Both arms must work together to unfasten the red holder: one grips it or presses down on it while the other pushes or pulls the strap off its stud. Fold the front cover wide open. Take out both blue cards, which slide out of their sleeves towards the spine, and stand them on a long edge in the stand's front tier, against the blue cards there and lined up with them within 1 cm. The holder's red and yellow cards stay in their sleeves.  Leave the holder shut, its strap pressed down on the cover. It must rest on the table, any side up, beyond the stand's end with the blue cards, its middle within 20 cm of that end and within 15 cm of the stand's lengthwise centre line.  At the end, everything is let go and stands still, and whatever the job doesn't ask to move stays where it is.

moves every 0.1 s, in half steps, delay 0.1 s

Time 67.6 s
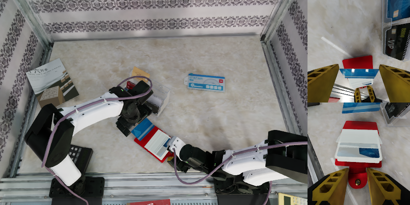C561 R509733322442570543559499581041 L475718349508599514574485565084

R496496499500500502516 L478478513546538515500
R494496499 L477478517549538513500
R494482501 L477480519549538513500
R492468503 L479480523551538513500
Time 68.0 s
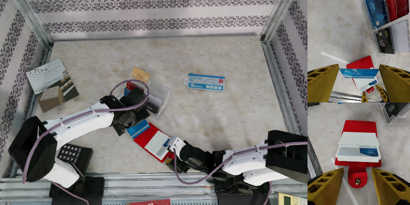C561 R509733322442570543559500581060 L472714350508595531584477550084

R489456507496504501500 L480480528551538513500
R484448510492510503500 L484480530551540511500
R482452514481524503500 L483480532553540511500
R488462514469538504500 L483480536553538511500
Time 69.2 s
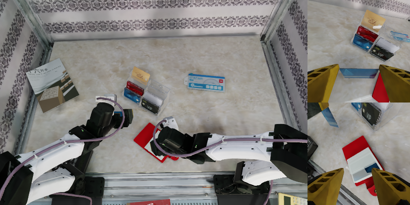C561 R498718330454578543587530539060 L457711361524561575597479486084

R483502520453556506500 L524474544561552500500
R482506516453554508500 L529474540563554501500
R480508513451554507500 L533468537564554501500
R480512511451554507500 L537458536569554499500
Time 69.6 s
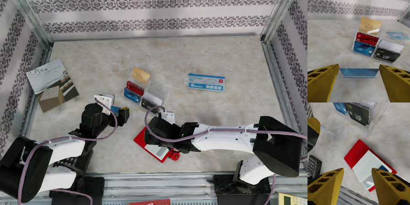C561 R493718336462584539592540502060 L454714369536547581593488465084

R482516512451554505500 L537446521559544496500
R482518510451554505500 L535440507549534495500
R483522508451554505500 L533436495537526493500
R483524506449554507500 L526458489525518495500
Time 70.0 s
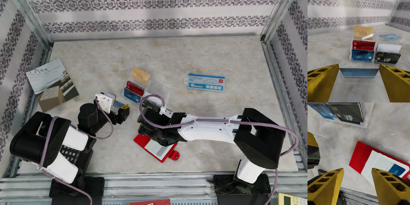C561 R488720340467589532585543469060 L456712374548531582587496450084

R494518497461538503500 L518478486515514496500
R504512488472522500500 L514486486510512497500
R510504483480510497500 L512490488508510497500
R508502485484504496500 L507494493506506499500
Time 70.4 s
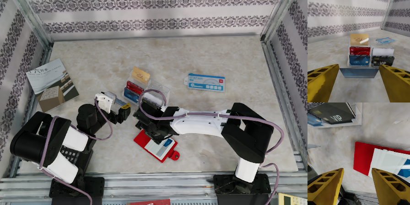C561 R485722342468591526575541448060 L458709373553525581584499445084

R508502489489502494500 L502494498
R508500489491500495500 L500496500
R507502491491500495500
R509504493493500495500
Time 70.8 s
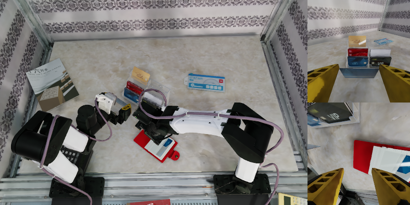C561 R485722341468592524574540446060 L459708373555523580582500443084

R509506495497500495500 L498504500
R505504497 L498504500
L498504500
L498504500
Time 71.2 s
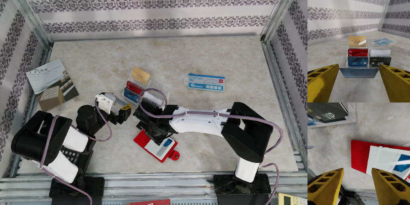C561 R486722340470593521575536445060 L459708373555522580582500443084

L498504500
L498504502
hold
L506502515495498503500
L516500527493498507500
L525498540491498509500
L528492548493498509500
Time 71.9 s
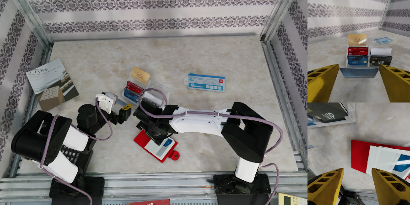C561 R486722340471593521575536445060 L459709374555526580582499443084

L523492536495498507500
L518500529495498509500
L517504525493498509500
L518500527495498507500
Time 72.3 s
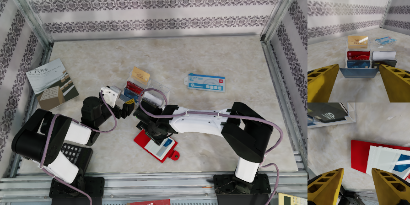C561 R486722340471593521575536445060 L462708379554529579583500444084

L518500527495498507500
L515502520497498508500
L513504520497498508500
L515502520497498506500
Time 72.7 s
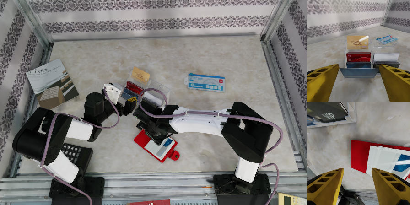C561 R486722340471593521575536445060 L464709381553532578583501444084

L515500522497498506500
L513496520
L512494516
L511496512
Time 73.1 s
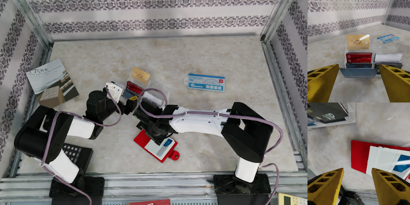C561 R486722340471593521575536445060 L465710383552534578583502444084

L511496510
L509494511
L509492511
L507492509
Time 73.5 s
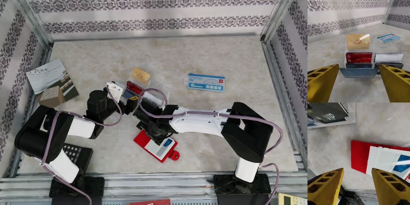C561 R486722340471593521575536445060 L465710383552535578583502444084

L505496505
hold
hold
hold
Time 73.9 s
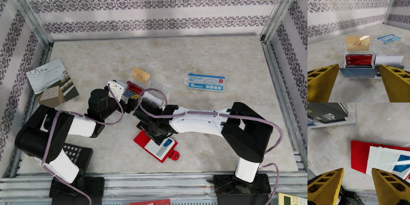C561 R486722340471593521575536445060 L466709384551535578583503444084

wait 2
R497508506 L505500509
R495518509500504500500 L508500517498500502500
R490524511500506502500 L513502524495500503500
R484524514501508504500 L513502524494500503500
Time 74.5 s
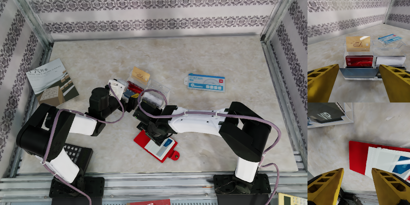C561 R487725340473594520576534444060 L467709386551535578583503444084

R484520514501506506500 L508512513494500503500
R484516514503504506500 L502524502494500503500
R486516512503502506500 L501528496
R491520509 L500526498
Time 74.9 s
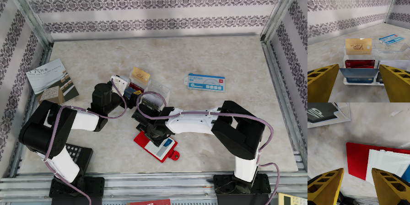C561 R485728341473594521574534442060 L468709389551537578583503444084

R495518505 L500520498
R499516504 L498516498
R508488499 L498508498506500497500
R513462494 L498506498508500497500
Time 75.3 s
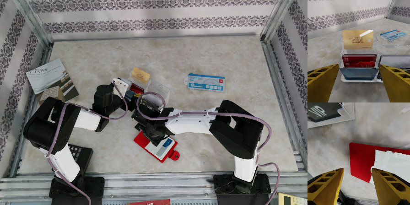C561 R484729342470593523573537443060 L468715388550542576583502444084

R522454485502502502500 L497508494506500497500
R533446478507502509500 L495510491
R538442473512502516500 L493510489
R534442474515502520500 L494512487
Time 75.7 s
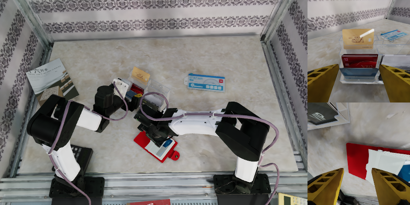C561 R488727340471593523573537442060 L468716389550540577583503444084

R522448475520500527500 L494510487
R511454477522498531500 L494508487
R505460480522498531500 L493502489
R495458491520500531500 L495502489
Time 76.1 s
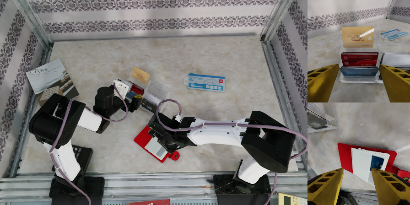C561 R498725334467590528571543444060 L468718389550539577583503444084

R486456496518500529500 L493504489
R484462498517500525500 L493504489
R484468498513500522500 L495504491
R484472498513498522500 L497500495
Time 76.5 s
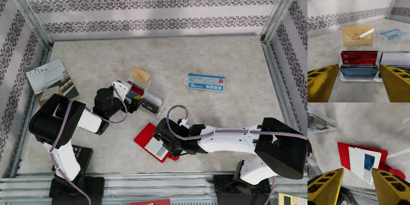C561 R500724332461586533567551446060 L468718388550539577583503444084

R488474496511498520500
R491476495510498518500
R488476496508498515500
R484474498508498513500
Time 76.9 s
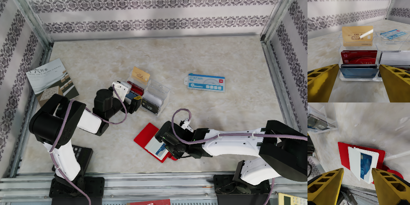C561 R502725331458584535566554448060 L468718387551538577583503444084

R477468503508498515500
R475466505508498515500
R477466505508498515500
R477466505508498515500
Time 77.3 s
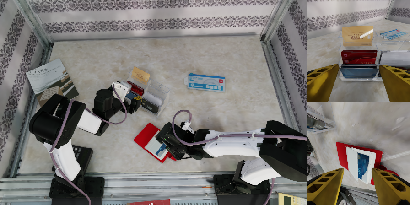C561 R502726330458584535566555448060 L468718387551538577583503444084

R481470503506498513500
R488482502505500509500
R494492501
hold
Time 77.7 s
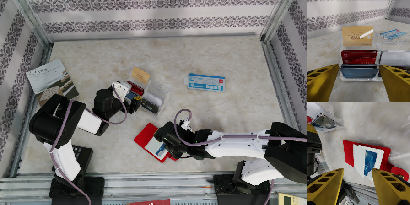C561 R499722331453580537563560450060 L468718387551538577583503444084

hold
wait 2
R494514503 L500502500
R487526508 L500504500
R482528514 L500504500500500500514
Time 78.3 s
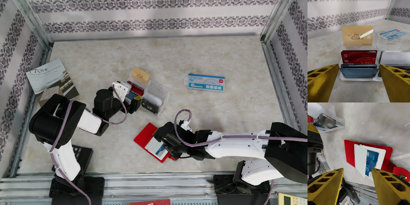C561 R499721331452579538562561450060 L468718387551538577583503444084

R482526516 L500504500500500500509
R479516519 L500504500500500500506
R473506522 L500504500
R468498526
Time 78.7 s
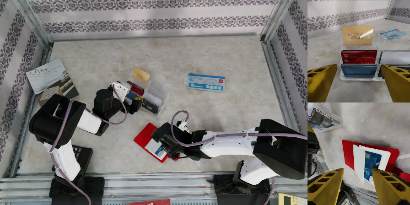C561 R497725332453580538562561450060 L468718387551538577583503444092

R468492528
R470480528
R472472526
R474472527497496495500
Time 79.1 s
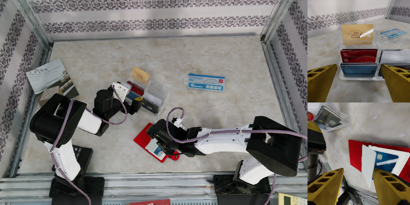C561 R491722336451578540560563450060 L468719387551538577583503444092

R476480525495496491500
R474490527493494489500
R472498524491494489500
R482508516491494489500
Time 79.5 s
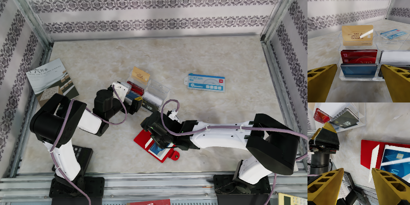C561 R486715341450576541558565450060 L468718387551538577583503444092

R484516516493494489500
R484522514493492489500
R479522517493494491500
R486522514493494491500
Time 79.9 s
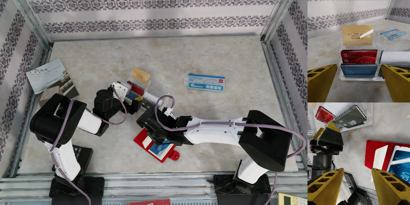C561 R482715343451577541558564450060 L468718387551538577583503444092

R490522511493494491500
R491524509493494491500
R488526511493494491500
R488530511493492491500
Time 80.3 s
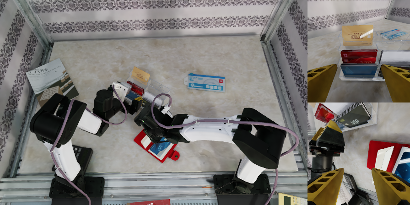C561 R480716345451577541559564450060 L468718387551538577583503444092

R490530511493492491500
R493530509493494491500
R497530506493494491500
R500528502493494493500
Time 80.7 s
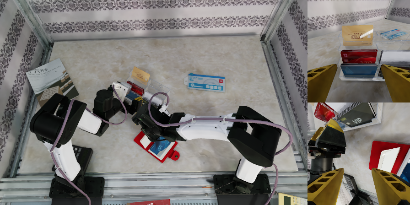C561 R478716347451577541559564450060 L468718387551538577583503444092

R502526500493494493500
R502526500493494491500
R502526500493494491500
R504526499493494491500
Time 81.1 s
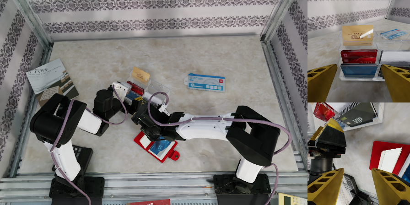C561 R478717347451577540559564450060 L468718387551538577583503444092

R509522495495496493500
R506510497497498495500
hold
R500496500
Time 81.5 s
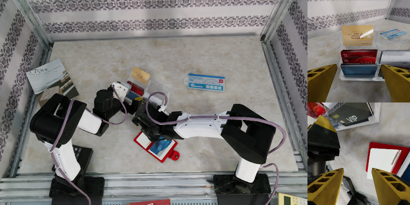C561 R479720347453580537563560450060 L468718387551538577583503444092

R500494502
R498494502
R498494502
R498494502
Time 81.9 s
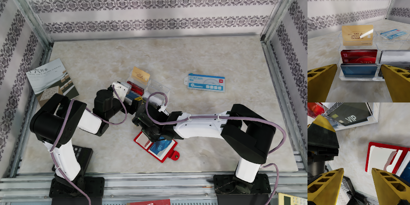C561 R479721346453581536563559450060 L468718387551538577583503444092

R498494502
R498494502
R498494502
R498494502
R507488495 L488492482
R516484486 L477484464
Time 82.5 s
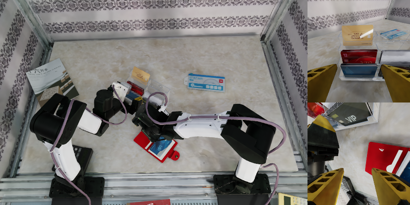C561 R479721346453581536563559450060 L468719387551538577583503444092

R536480471513484494500 L471470449484484498500
R557480455522470485500 L471444449472466496500
R566486445536448473500 L479440449458452494500
R565490440547434466500 L483470433444444496500
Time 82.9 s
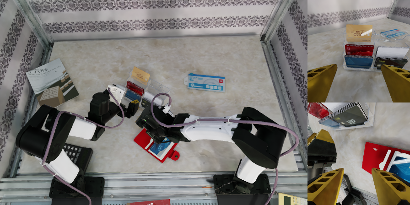C561 R484718343452579537567561458060 L464713380546542578587499450092

R567498441554424459500 L484502427430438498500
R569502443558420458500 L482512425427432500500
R568504445561418456500 L483510421427428502500
R568506447563418456500 L483506417431428502500
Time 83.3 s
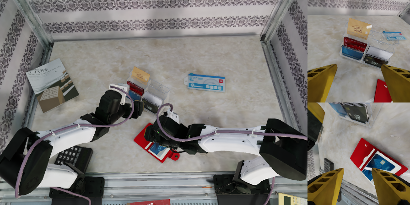C561 R494716334451578538584554499060 L468709370530562572595484473092

R568510447563418456500 L486502415433426503500
R568514449563418454500 L486506415433426505500
R563526452561420454500 L490514412430426508500
R560534458561422456500 L491514408430428508500
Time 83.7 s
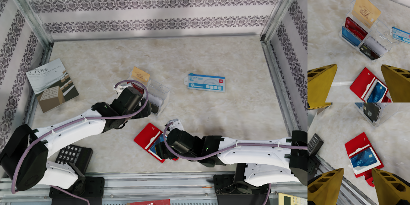C561 R503716325448576539582532547060 L473707361514581556597478508092

R546540472550438463500 L495508406432430509500
R530536486538454471500 L499504403432432507500
R512520498527472484500 L508502400430432506500
R502506502517484492500 L512500397429434504500
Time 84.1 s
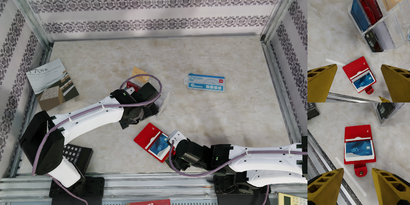C561 R510722320450577539567506574060 L478709353502594533589484543092

R496500501512490500500 L498498415445452506500
R496498501510494501500 L483496431460468509500
R496498501508496503500 L473492448474484511500
R496500501506498503500 L477488460482492512500
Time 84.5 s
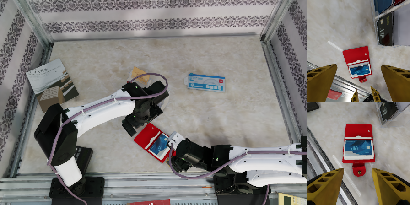C561 R511723320450577540563501577060 L482710346499599513578492562092

R496500501 L480488469486496510500
R496498501 L482488473488496511500
L483490475491498509500
L483494479491500509500
